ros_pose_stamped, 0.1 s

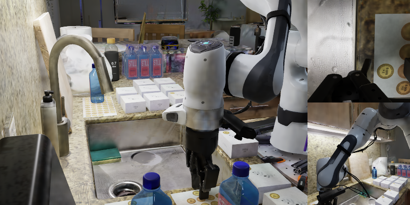R 497 196 13, -1 1 -100, 15 99 1, 39. Camera 875 772 459, -39 -87 -32, -91 41 0
pose: {position: {x: 0.4972, y: 0.1960, z: 0.0128}, orientation: {x: -0.077, y: -0.997, z: -0.005, w: 0.005}}
gripper: {position: 0.0394}

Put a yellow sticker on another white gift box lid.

pose: {position: {x: 0.5020, y: 0.1933, z: 0.0203}, orientation: {x: -0.079, y: -0.997, z: -0.001, w: 0.000}}
gripper: {position: 0.0393}
